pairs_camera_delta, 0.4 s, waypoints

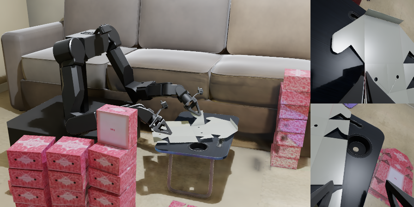R 63 131 1677, 81 58 10, 8 7 -99, 83. L 242 56 1951, 66 75 -5, 4 -9 -99, 2. Camera 1029, 0 -94 -34

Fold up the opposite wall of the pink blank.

R: position x=+56 y=+15 z=-5 rotation rx=+6.6 ry=-6.5 rz=-4.1 grip=-9 | L: position x=+22 y=+5 z=-21 rotation rx=+10.9 ry=+4.1 rz=-2.2 grip=-2
